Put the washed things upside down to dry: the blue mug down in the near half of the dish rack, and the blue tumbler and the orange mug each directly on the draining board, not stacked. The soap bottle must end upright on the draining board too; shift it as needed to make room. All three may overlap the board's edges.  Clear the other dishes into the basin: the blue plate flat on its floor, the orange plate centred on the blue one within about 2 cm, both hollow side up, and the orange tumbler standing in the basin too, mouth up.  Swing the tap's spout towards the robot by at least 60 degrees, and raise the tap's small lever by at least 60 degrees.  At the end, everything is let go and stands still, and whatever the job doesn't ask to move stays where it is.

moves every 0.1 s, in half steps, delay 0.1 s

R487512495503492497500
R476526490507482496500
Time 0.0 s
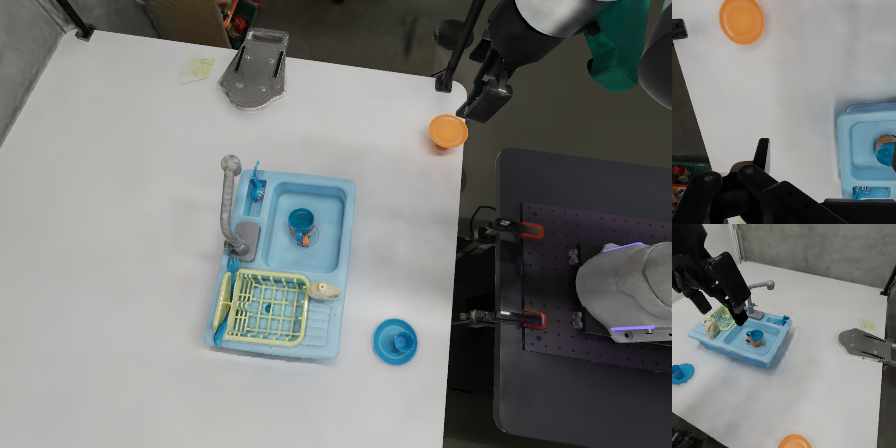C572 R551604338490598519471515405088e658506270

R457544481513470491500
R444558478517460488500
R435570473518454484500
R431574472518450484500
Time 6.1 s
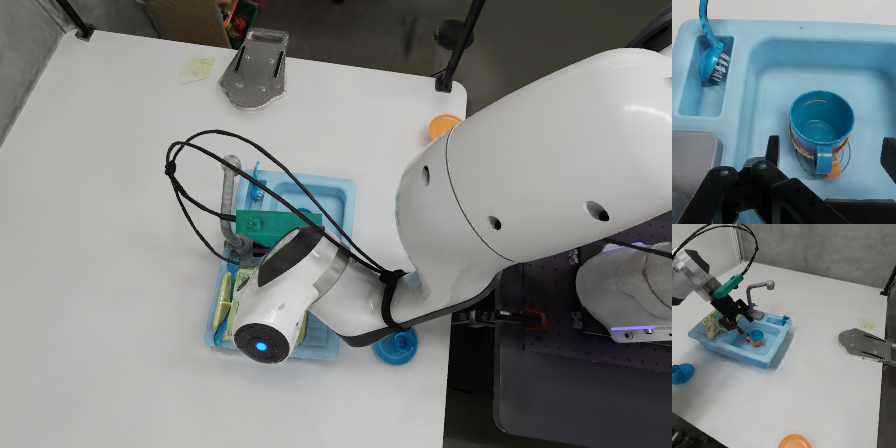C572 R483674310504575566600502492073e567542279

R499532543
R496530532
R492526523
R491524518495498505500
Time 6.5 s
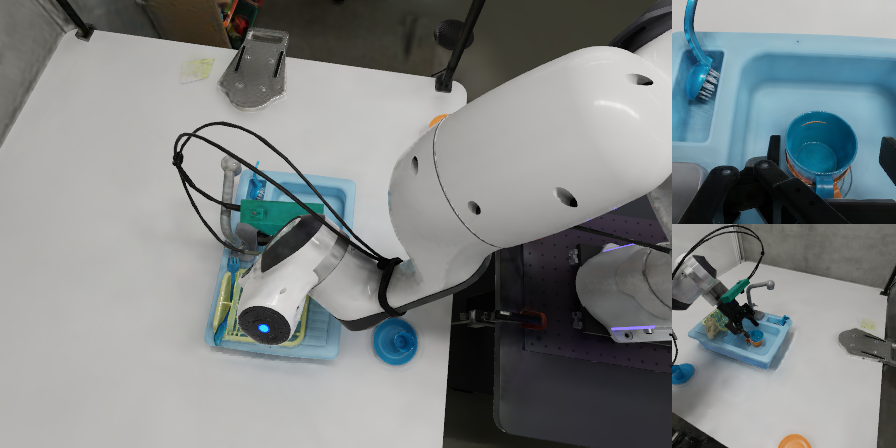C572 R484678315505575566600501491073e566544280

R492522516495498505500
R492522516495498505500
R494522517495498505500
R492522515495498505500
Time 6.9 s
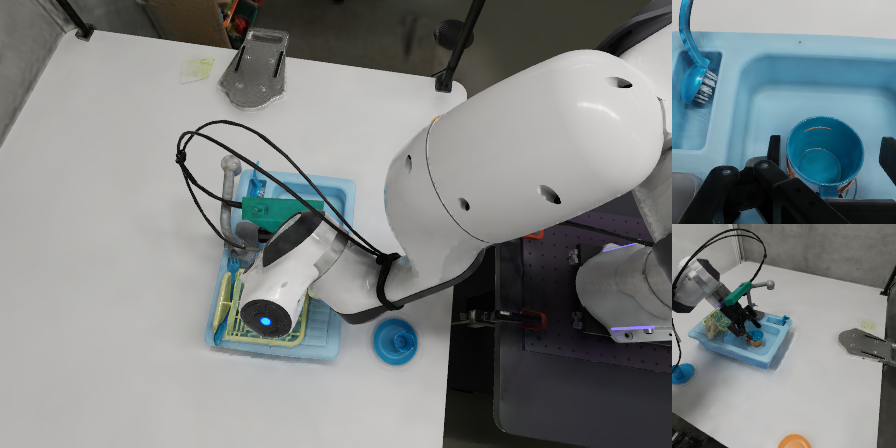C572 R484680316505575566600501492073e565546281

R493518511495498505500
R492514506495498505500
R493510504
R493508504
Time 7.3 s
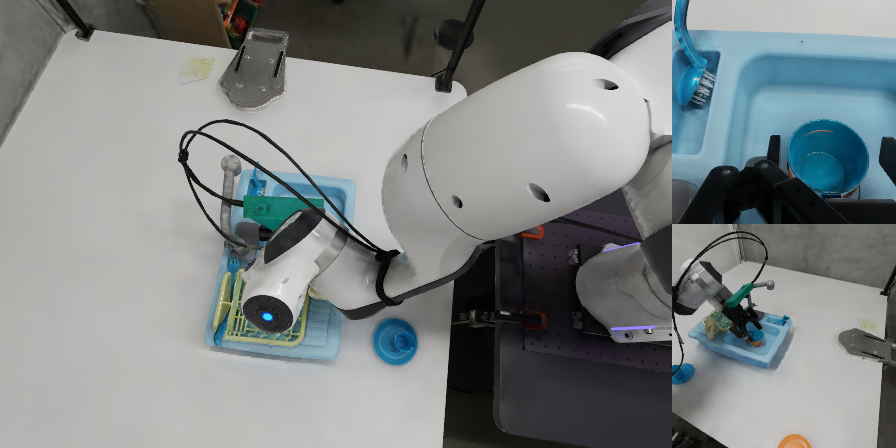C572 R484681317505575566600501492073e565547282

R493508504
R497506505
R500504502
hold
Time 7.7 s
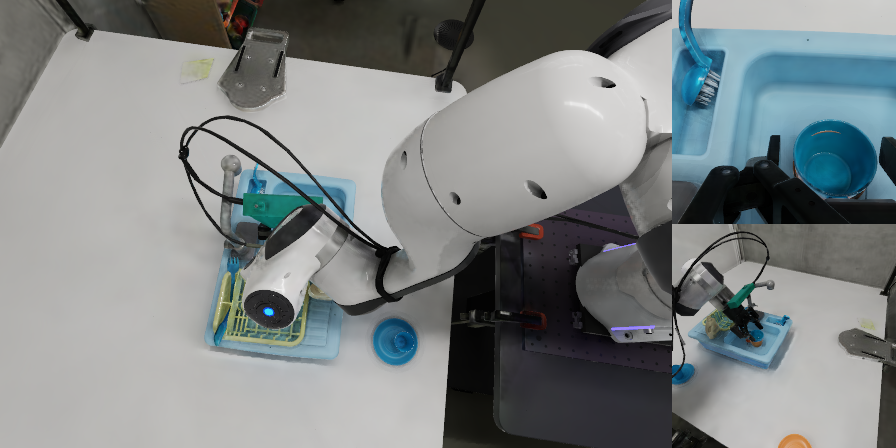C572 R483682318503576565600502493073e565547282

hold
R504500499
R504500499
R504500499
R504500499
R504498499
hold
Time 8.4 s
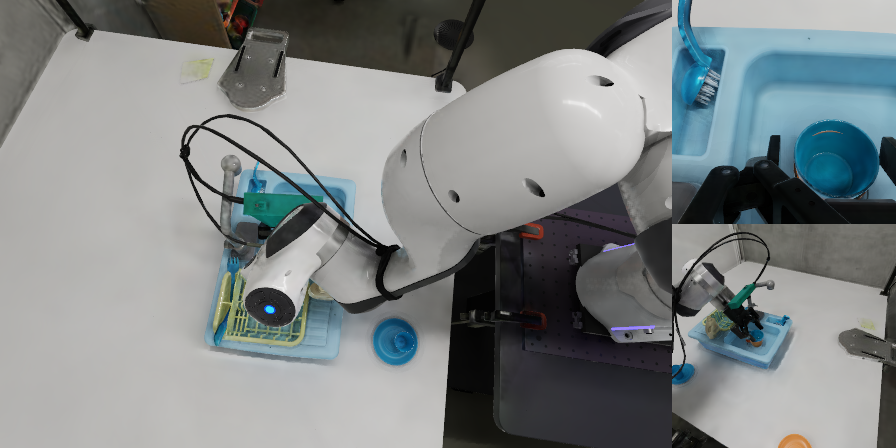C572 R483682318503577564600502493073e565547282

hold
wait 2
R500496498502502500460
R500496498502502500460
R500496500502502500460
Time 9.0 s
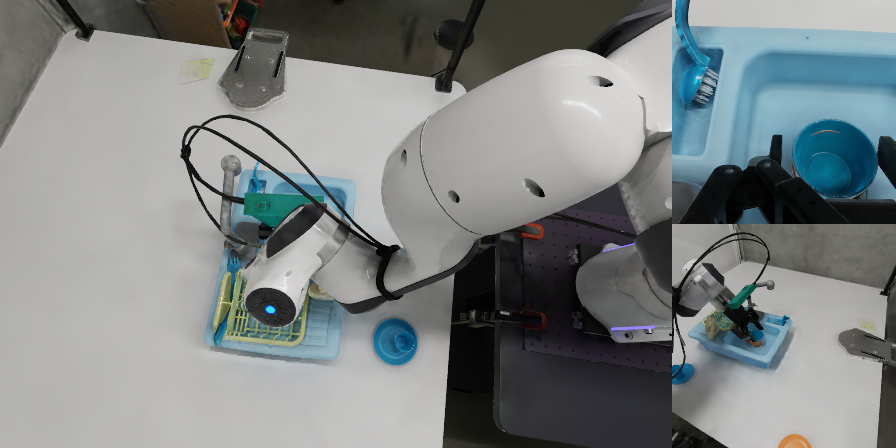C572 R483682318503577564600503493061e565547282

R500496500502500500460
R500496500502500499460
R500498498500500498460
R502498500500500498460
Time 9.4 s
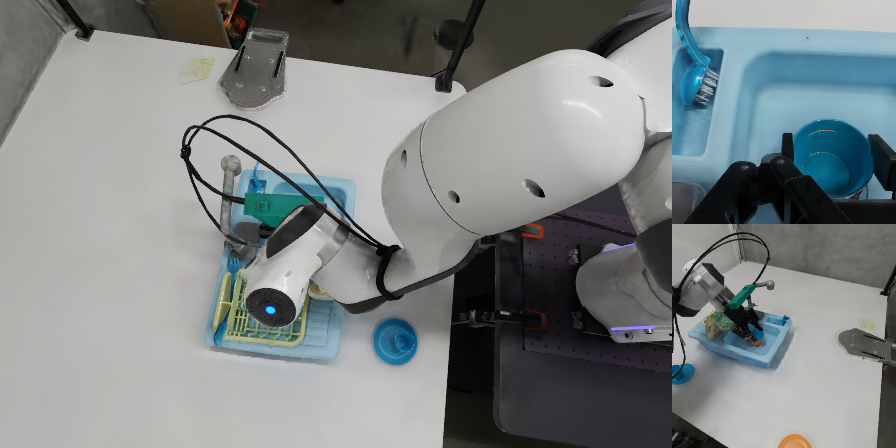C572 R483682318502576564600503493057e565547282

R502498500
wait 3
R501488502
R501478502
R501466504
R503460503
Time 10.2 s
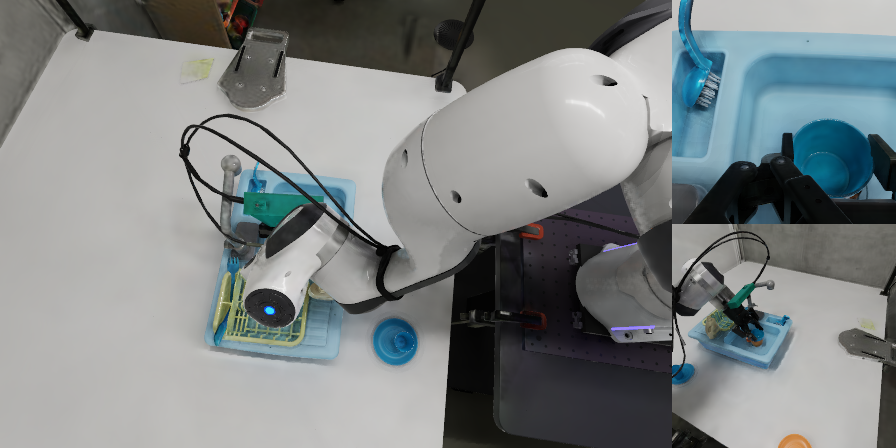C572 R483680318502576565600503492057e566546282

R508446502
R510436501
R513420499
R514408495
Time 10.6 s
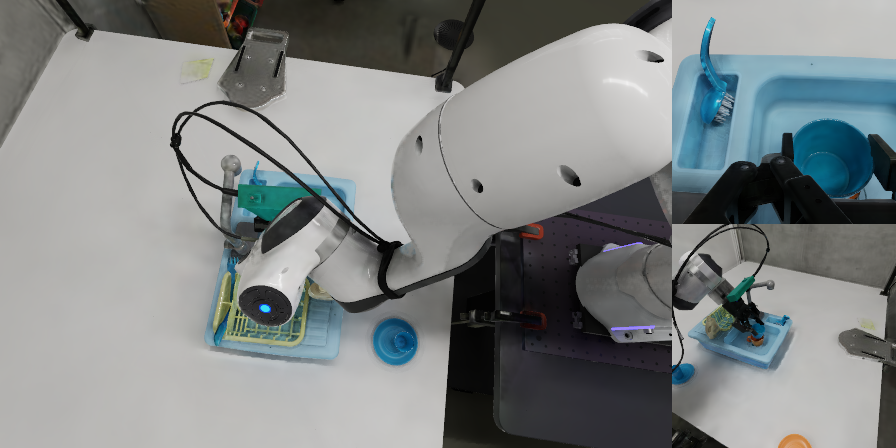C572 R482672320502575566600504493057e568541282

R514430493
R517458492495500497490
R517486492495500495490
R517502492495500495490
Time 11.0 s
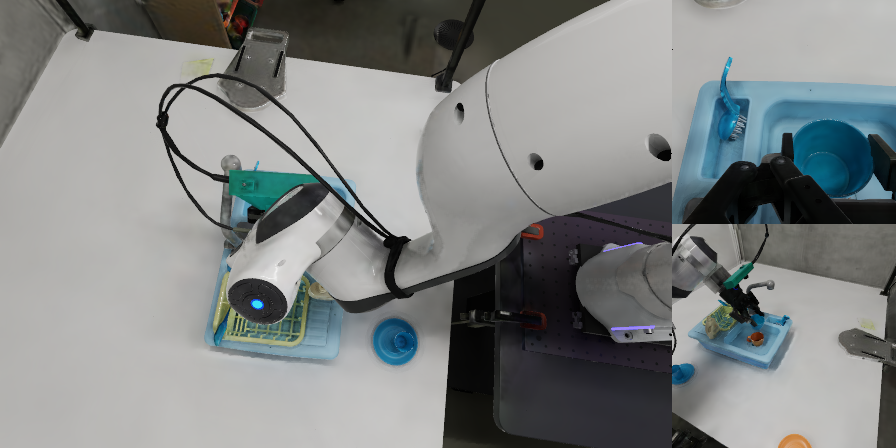C572 R482662320501575566600505493057e572536281

R512506493495500495490
R508504492495500497490
R506502493
R503500497
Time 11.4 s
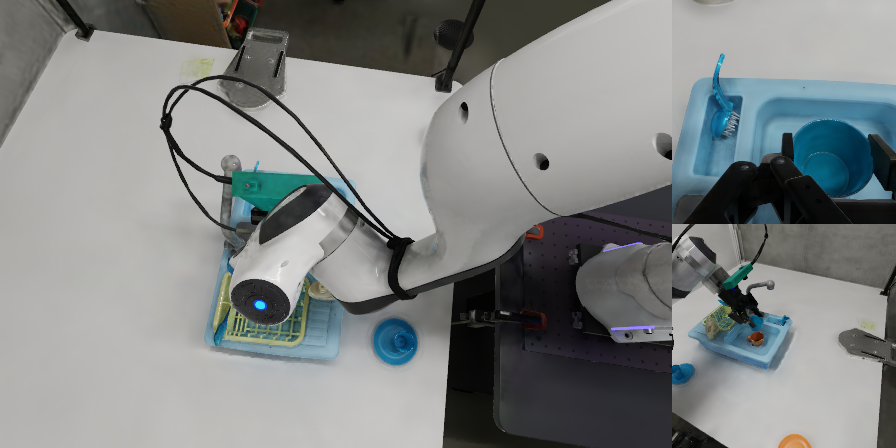C572 R483663319502575566600503493057e572535281

hold
hold
hold
hold
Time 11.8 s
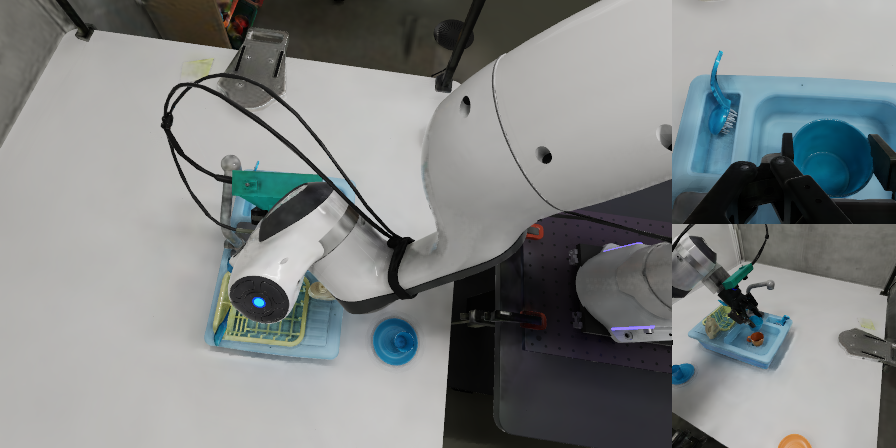C572 R483663319503576565600503493057e573535282

hold
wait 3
R515500489498502501490
R533500477496502501490
R555500462491502504490
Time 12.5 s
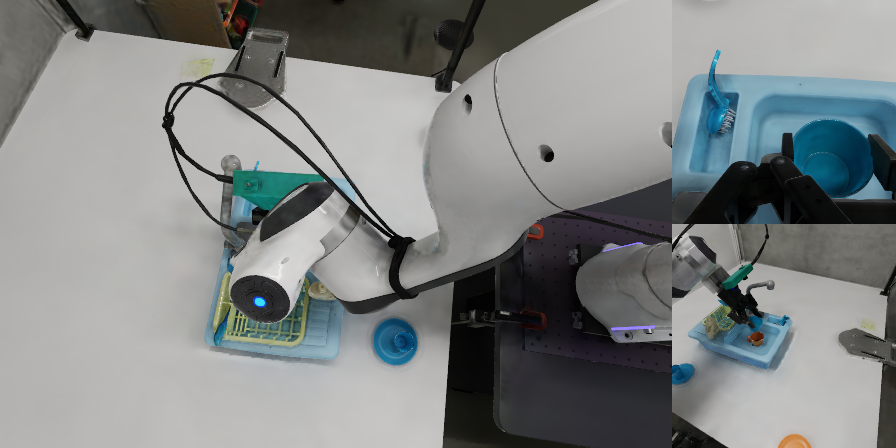C572 R485663318503577564600502492057e574534282

R570500450488502505490
R575498447487504509490
R582496444485506511490
R584496445485506511490
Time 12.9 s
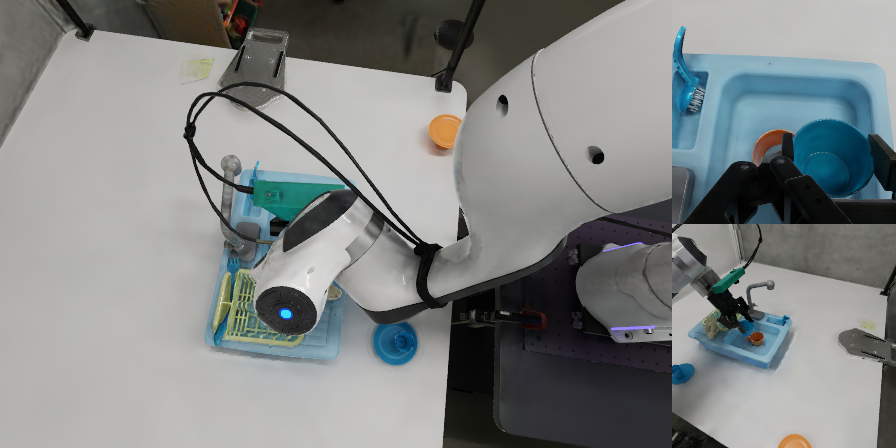C572 R496664310504580560600502492057e579528281

R586496443485506511490
R564496458487504509490
R563496456487506511490
R564496452485506511490
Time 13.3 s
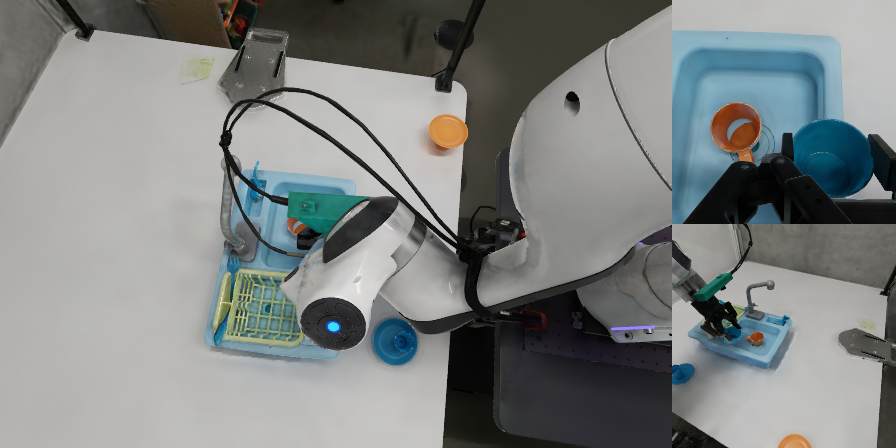C572 R506664304503583556600503491057e585522280

R571498446485506511490
R556496456487506509490
R555494452487506511490
R557494446484508513490
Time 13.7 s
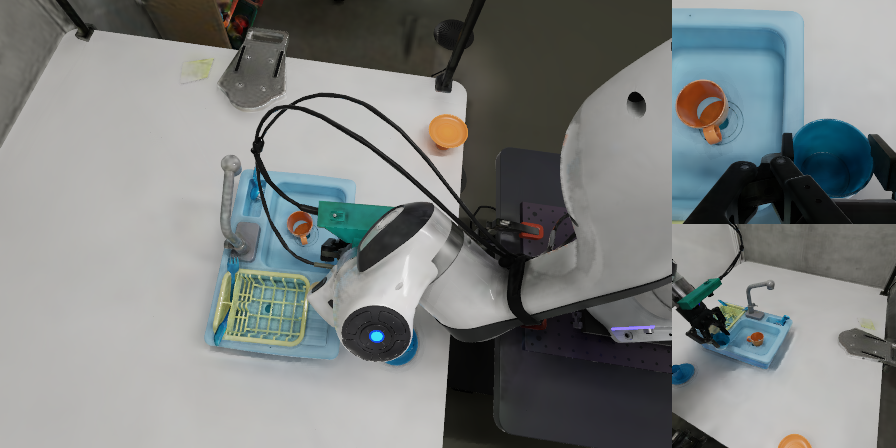C572 R516664297502586551599504489057e590518279

R563496438481508512490
R550494451485506511490
R548492448483506510490
R546492441483508512490
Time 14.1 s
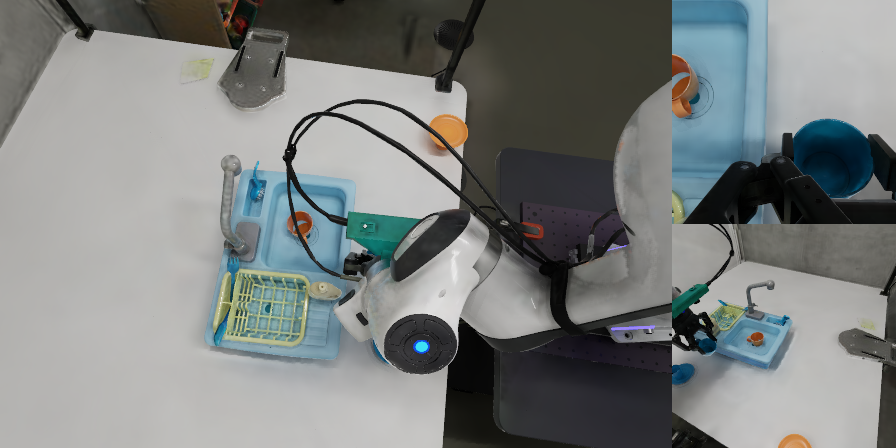C572 R525664289501589545599505488057e596514277

R552494431478510513490
R539494444483508510490
R537494441483508512490
R535494435481508512490
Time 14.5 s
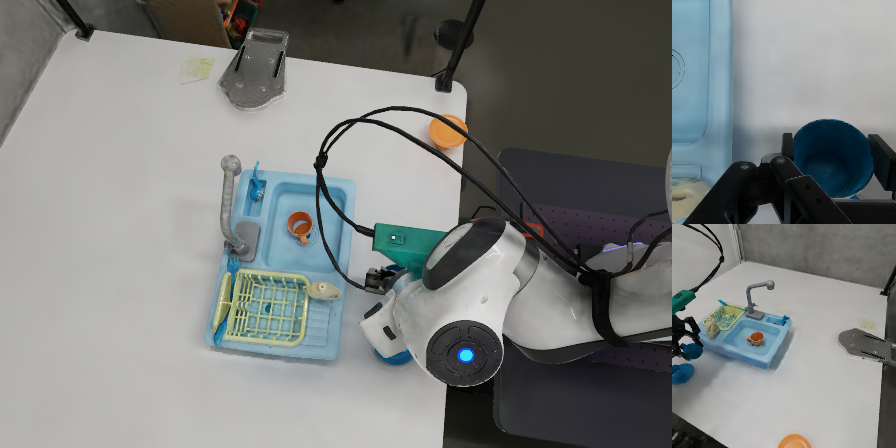C572 R533665281500593537599506485057e601511276

R540496421476510513490
R528494437481510512490
R525494434479510511490
R522494427476510513490
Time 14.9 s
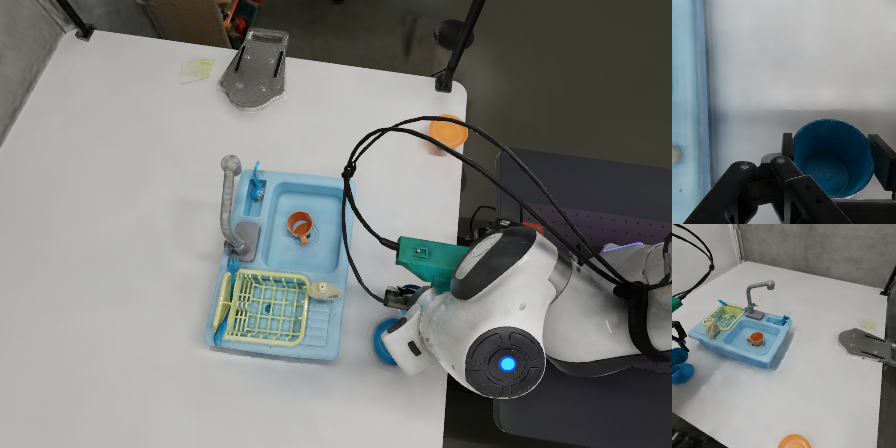C572 R540666271499596528598507481057e605509275

R524496413472510512490
R515494432479510511490
R510496426479510511490
R506500419475510510490
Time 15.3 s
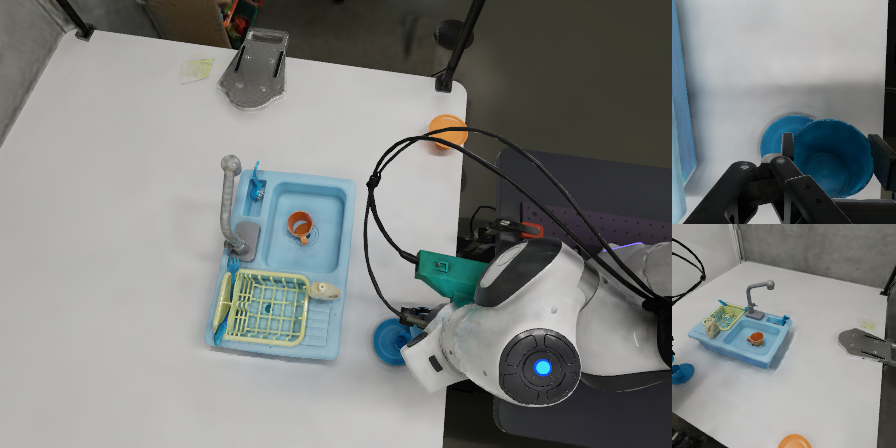C572 R545667259497599516597507477057e607509273

R505506404470512511490
R503504424477510509490
R491514421475510508490
R481524413471512507490
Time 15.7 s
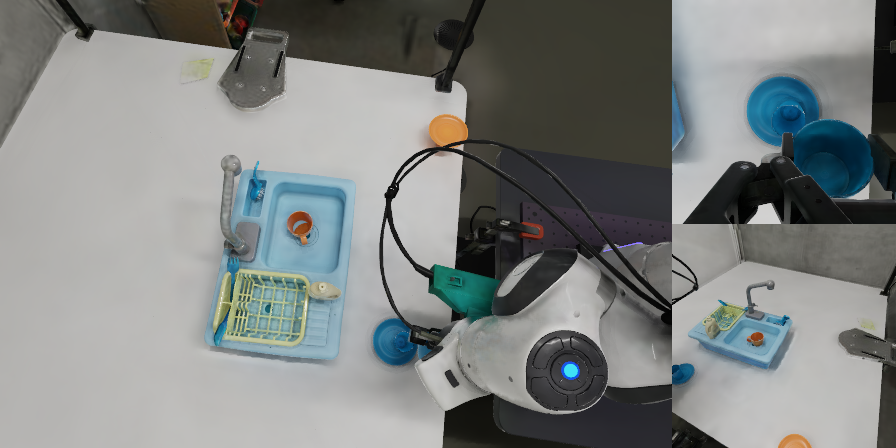C572 R547668249494600505596508473057e605509273

R474536399467512508490
R477532418474510504490
R461542424476510504490
R442548428476510504490
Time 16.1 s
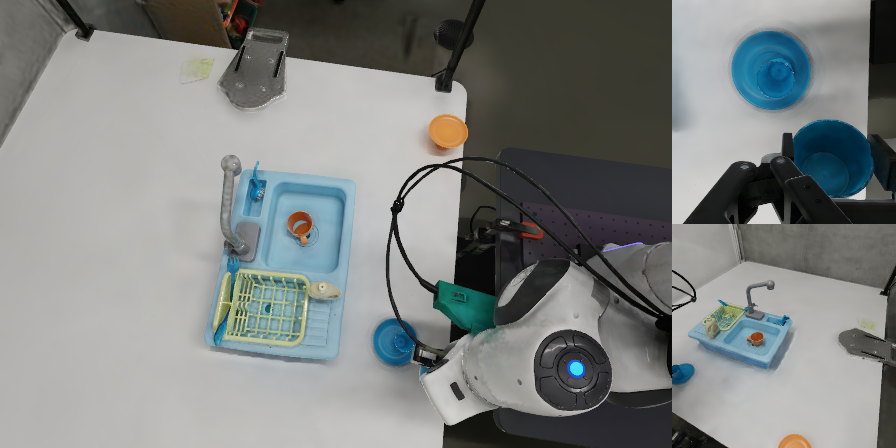C572 R547671239491599493595506468057e598513272

R426558424474510506490
R437552439479508503490
R432560444481506501490
R425564446481506501490
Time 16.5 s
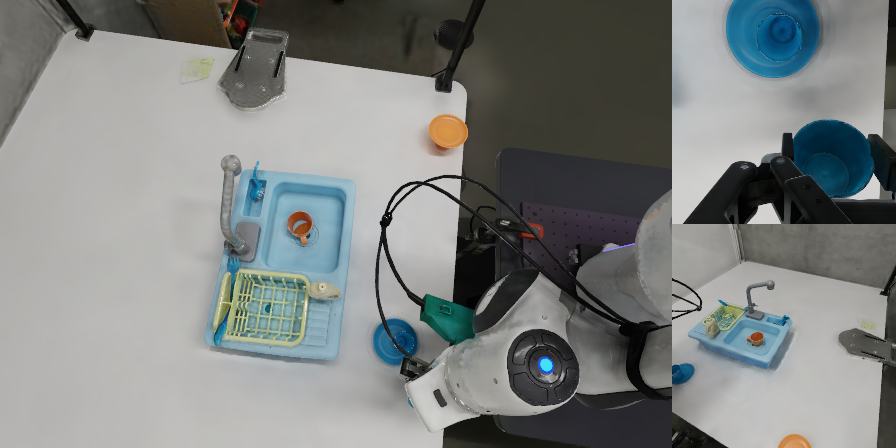C572 R540677231490598484594504465057e588519272

R413568443479506503490
R427558455483506504490
R429564455481506501490
R432564458481506501490
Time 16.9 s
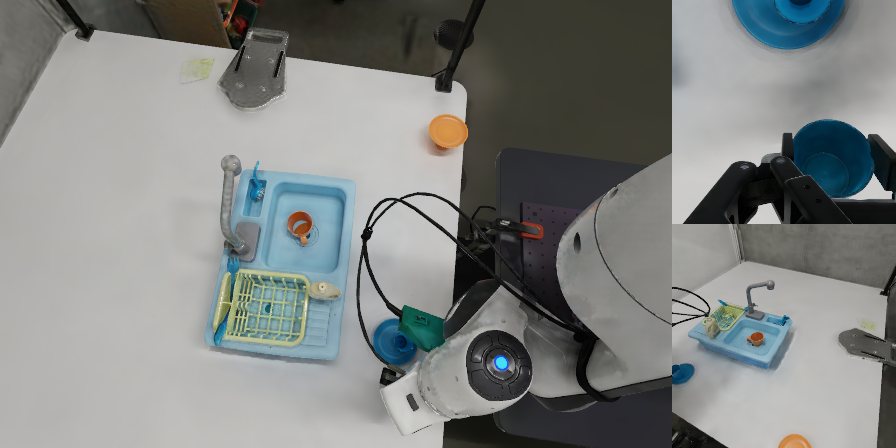C572 R533683226489597478593502463057e580526273

R432562458481506501490
R438558460483504502490
R453556465487502503490
R466552473489500503490
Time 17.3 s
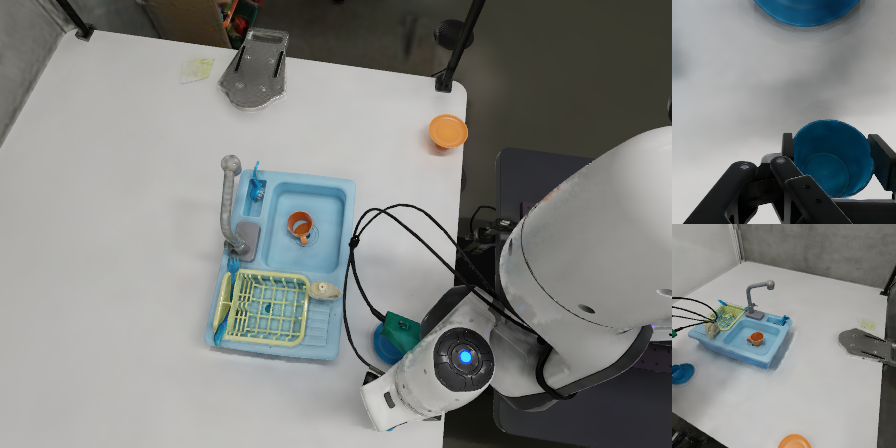C572 R526690222488595472592499460057e572535274

R474548481493500502490
R479544486495498503490
R478540490
R479538493
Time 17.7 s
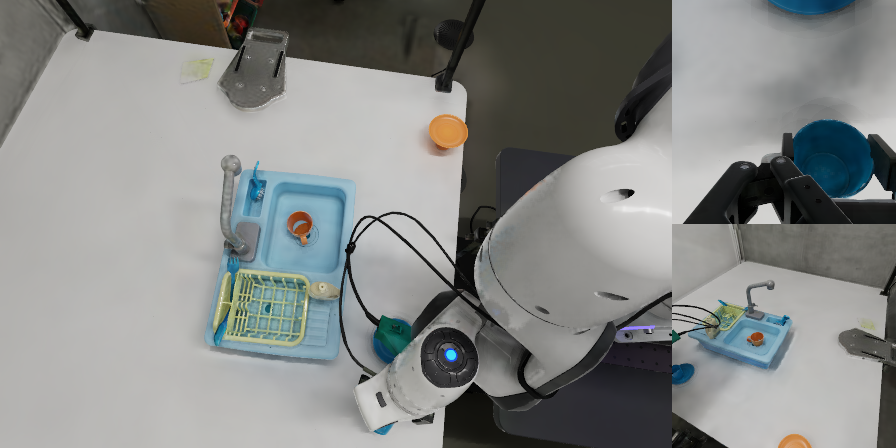C572 R525693220489595470591498459057e569539274

R481538493
R481540493
R483534494
R483528494
